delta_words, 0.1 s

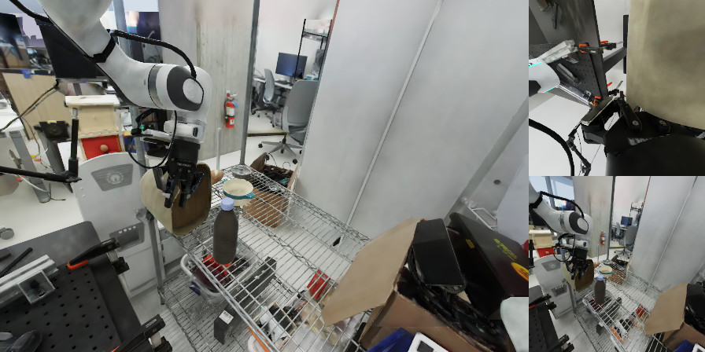R -186 379 474, -7 88 -48, 68 39 62, 36. Camera 559, 6 49 87, 99 -13 0

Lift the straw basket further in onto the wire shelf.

R left 1 tipaway 0 close 4
